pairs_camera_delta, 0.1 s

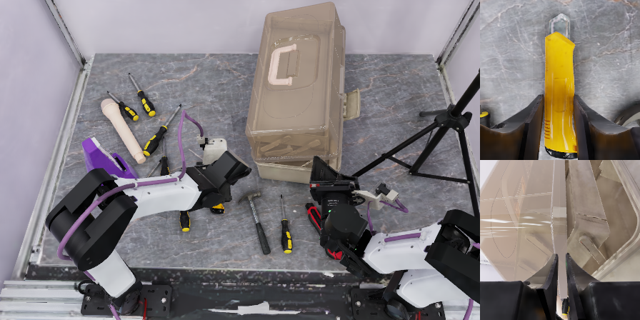R 183 5 902, 14 -86 49, 34 50 79, 10. L -65 78 1036, -3 -14 99, 100 -4 3, 28. Camera 962, -3 -50 -87

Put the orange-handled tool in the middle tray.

R: position x=-12 y=-15 z=-23 rotation rx=+0.8 ry=+8.5 rz=-4.8 grip=-10 | L: position x=-15 y=-25 z=-54 rotation rx=-1.2 ry=+0.9 rz=-0.9 grip=-28
